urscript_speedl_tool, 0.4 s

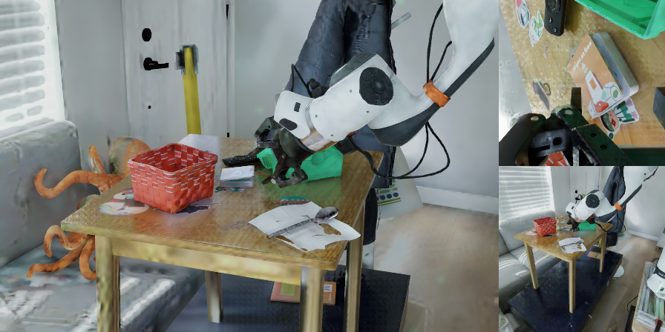R 24 437 1260, -54 62 57, 43 79 -45, 58. Camera 486, 0 33 95, 100 0 0

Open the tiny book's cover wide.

speedl(in_tool([-0.001, 0.000, 0.001, 0.00, 0.00, 0.00]), a=5)
rq_move(86)
